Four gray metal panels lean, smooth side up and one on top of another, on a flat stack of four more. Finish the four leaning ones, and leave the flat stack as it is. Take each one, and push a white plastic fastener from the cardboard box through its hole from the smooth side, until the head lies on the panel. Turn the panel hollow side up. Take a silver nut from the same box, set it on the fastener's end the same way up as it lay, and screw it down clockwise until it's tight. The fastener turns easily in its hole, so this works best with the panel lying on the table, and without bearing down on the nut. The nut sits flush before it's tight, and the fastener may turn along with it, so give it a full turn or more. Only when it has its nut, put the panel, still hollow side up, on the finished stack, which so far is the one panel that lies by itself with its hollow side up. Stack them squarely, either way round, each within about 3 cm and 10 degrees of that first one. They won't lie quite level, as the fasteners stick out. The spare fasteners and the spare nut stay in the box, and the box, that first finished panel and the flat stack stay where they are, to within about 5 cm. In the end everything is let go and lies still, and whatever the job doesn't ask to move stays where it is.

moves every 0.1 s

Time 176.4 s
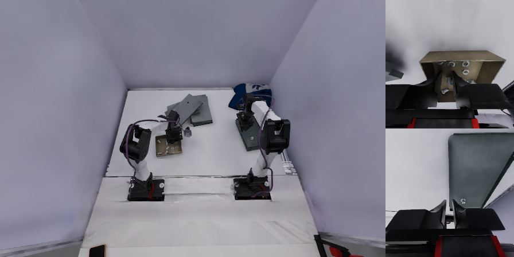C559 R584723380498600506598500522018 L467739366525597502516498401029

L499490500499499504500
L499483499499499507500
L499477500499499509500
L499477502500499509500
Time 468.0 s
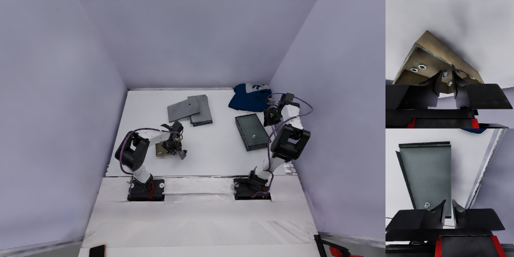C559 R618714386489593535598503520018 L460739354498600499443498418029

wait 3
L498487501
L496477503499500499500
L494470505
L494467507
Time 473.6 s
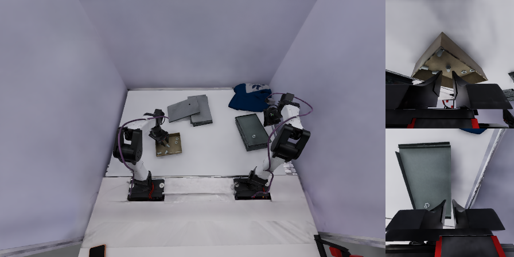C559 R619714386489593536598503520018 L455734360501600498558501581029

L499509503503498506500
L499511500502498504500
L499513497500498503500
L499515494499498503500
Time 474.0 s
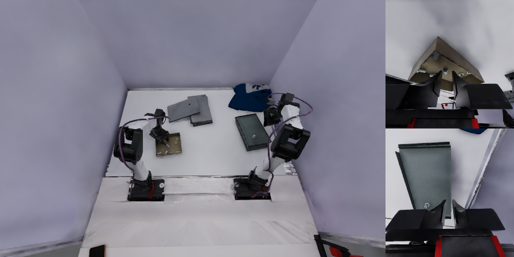C559 R619714386489593536598503520018 L455735362500600501558499582029

L499515492499499503500
L499513492499499503500
L499509493
L500507493
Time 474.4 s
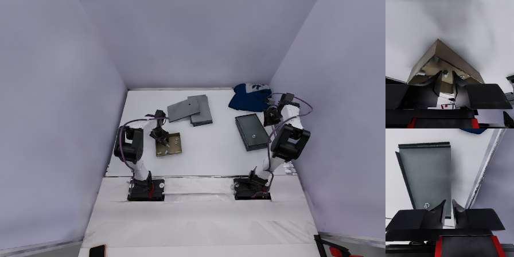C559 R619714386489593536598503520018 L455737362499600502558499582029

L500507492498499502500
L499507492498499502500
L499507491498499502500
L499505492498499502500
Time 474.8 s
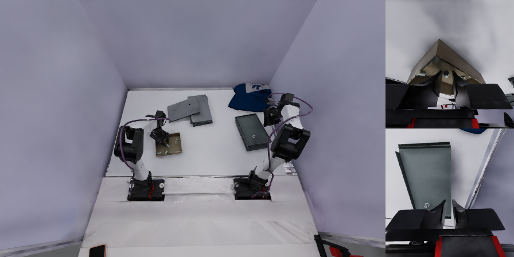C559 R619714386489593536598503520018 L455738361498600501557501582029

L500503495
hold
hold
hold
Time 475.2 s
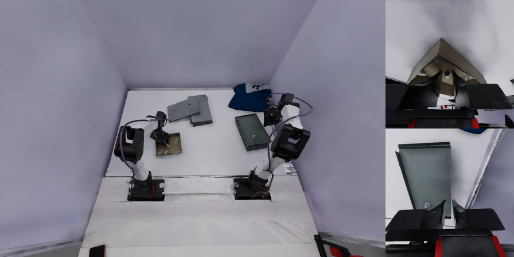C559 R619714386489593536598503520018 L455739360497600500557502582029

hold
R486499498504506504500 L501500499
R472499497508512508500 L502500499
R460498494512517511505 L502501499499501500494
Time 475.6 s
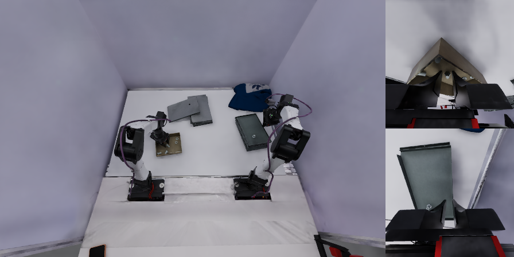C559 R616716385489592538599507514018 L455739360497600500557502582029

R451493494515519512505 L501501499499501500494
R451488499518520512506 L500500499499501500472
R453489502519521513500 L500500500500501500476
R454493502518522514500 L500499500500501500486
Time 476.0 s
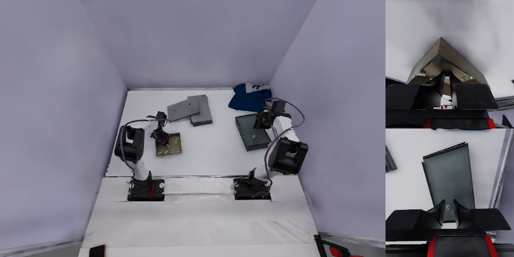C559 R601714382487584552599516499024 L455739360497600500557502582015

R455495502518522514500 L500499500500501500486
R454494506516520512500 L500499500500501500486
R456493510515519510500
R465493513512516507500
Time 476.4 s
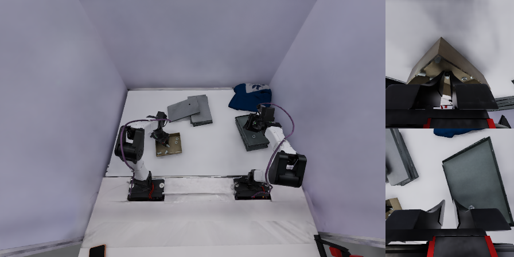C559 R584713381484575564595530489024 L455739360497600500557502582015

R468496513509515505505 L499489499
R469498513508514504505 L498478498
R465498513507514503500 L497467497
R476500510506512502500 L498468500
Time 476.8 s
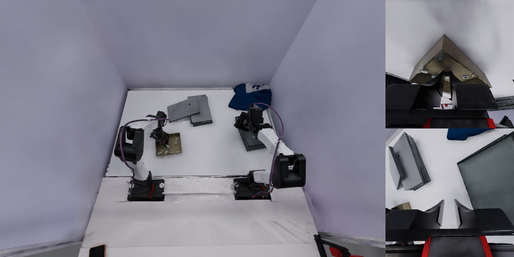C559 R570711384484571569592535485029 L455736359497600498557504582015

R478501510506512501500 L493466497503499499490
R477503512505513501500 L488468490
R470505512505513501500 L483467485
R476505509504510501500 L485473488
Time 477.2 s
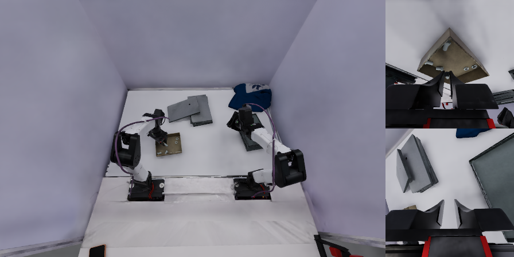C559 R559712385486569571591538481029 L453728357497600500557502582015

R478499513506511501500 L480476483501498500490
R477494516508512501500 L476480477
R468493519509513502500 L470480471500497500490
R473492516508510502500 L475484474
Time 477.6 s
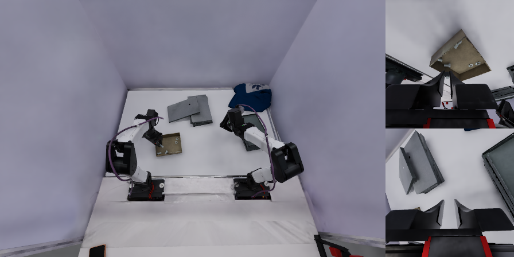C559 R549714387488568572589539478029 L447722352497600502554500584015

R475490518509511502500 L485490482
R475489519509512502500 L494496489
R467489521510513502500 L497500492
R472490516508510502500 L497500494
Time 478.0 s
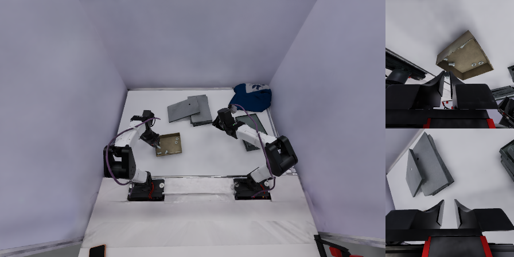C559 R537714390490566575587542475029 L444721349497600501554501584015

R475491516508511502505 L497500495
R476490517509512503505 L497499496
R467490518509512503500 L498499497
R473493513508510502500 L499498498
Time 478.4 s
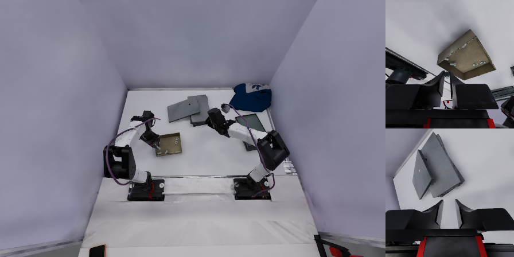C559 R526713393492563577584546472034 L444721348497600500555502584015

R474492513508510502500 L499498499
R475491515508512502500
R467490517509512502500
R475493512507510501500
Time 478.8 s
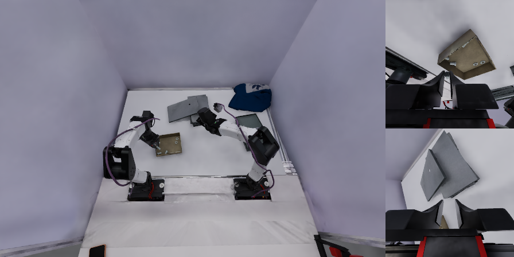C559 R514712396493558581581551471034 L444721348497600501555501584015

R478497509506510500500
R479497510506511500500
R471496513507512501500
R478498508505510499500
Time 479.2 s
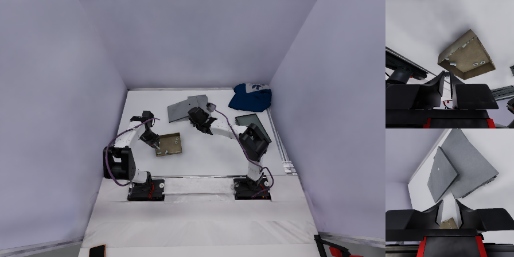C559 R502711399494555583577555469034 L444721348497600500555501584015

R482505506507513501505
R485508507509517502505
R486512509513521505506
R485516508515523508500
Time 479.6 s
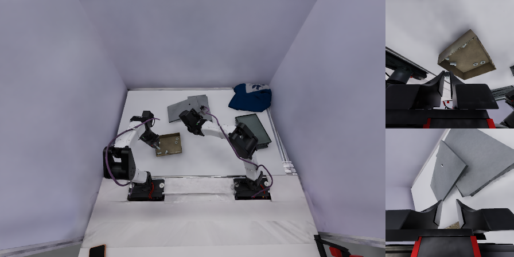C559 R494716400501551586572559464040 L444721348497600500554501584015

R491515508517525510505
R493510511520526512500
R493506513521526513505
R495504512520524512500
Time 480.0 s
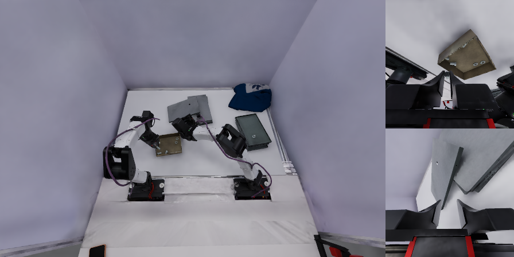C559 R488725401513542590558570459045 L444721348497600500554501584015

R499500509517520510500
R504499508513515506500
R507498507510512503500
R507498507508509501500
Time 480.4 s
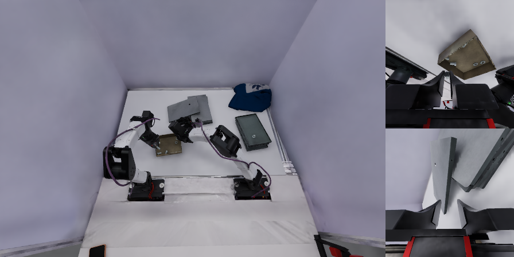C559 R486728403519536591548578460046 L444721348497600500554501584015

R507501506507508500500
R508503504506507499500
R508504505506506498500
R508503505506506498500
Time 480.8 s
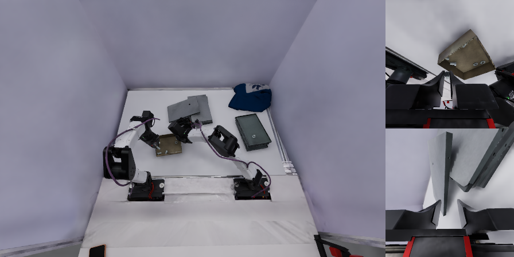C559 R486730404520535592546579460046 L444721348497600500554501584015

R508501505505506498500
R509499504505506498500
R509496503505505497500
R510495503505505497500
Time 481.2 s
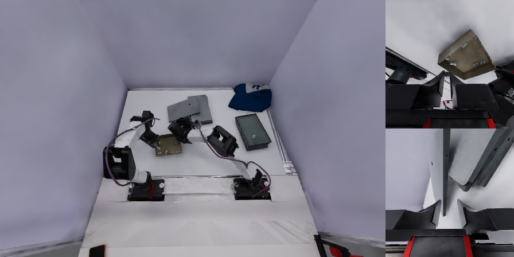C559 R485731405520534592545580461046 L444721348497600500554501584015

R511496503504505497500
R512497502504505496500
R511498501503505496500
R509499500502504496500
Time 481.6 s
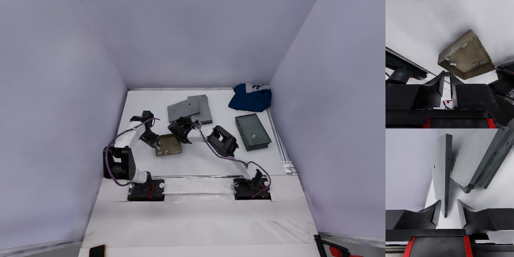C559 R486730405523531592544581462046 L444721348497600500554501584015

R507501500501502497500
R505503499
R503504499
R501505498
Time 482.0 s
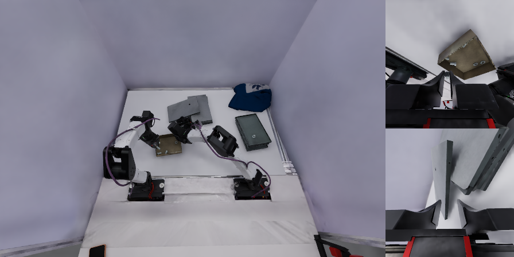C559 R487729406525529592545581462046 L444721348497600500554501584015

R501505498
R500504498
R500503499
hold
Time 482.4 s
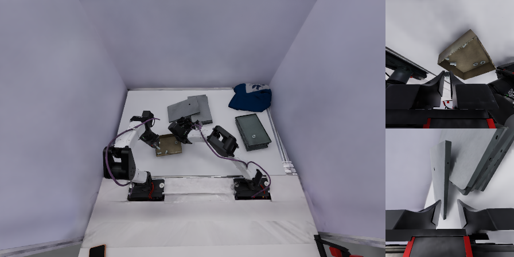C559 R488730405525529592546580462046 L444721348497600500554501584015

hold
R499501501
R499500501
R499500502500500501500
R498499503
R497499506501501502500
R496498509
R496496512502502503500
